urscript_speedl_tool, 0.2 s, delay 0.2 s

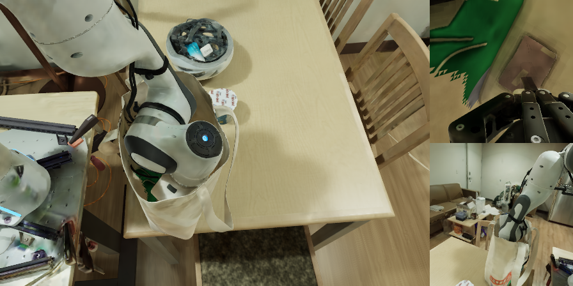R -115 795 264, -27 96 3, 95 26 19, 0. Camera 852, -1 88 47, 100 1 0

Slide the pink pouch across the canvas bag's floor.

speedl(in_tool([0.001, -0.002, 0.001, 0.01, -0.01, 0.01]), a=5)
rq_move(255)
